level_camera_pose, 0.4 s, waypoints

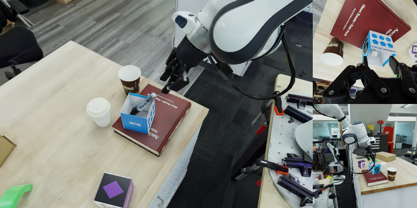R 26 457 422, -48 88 -4, 6 -2 -100, 50. Camera 659, 0 80 60, 100 0 0
R507614356452588496506498400050

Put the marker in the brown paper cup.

R503615355451587497507500400050
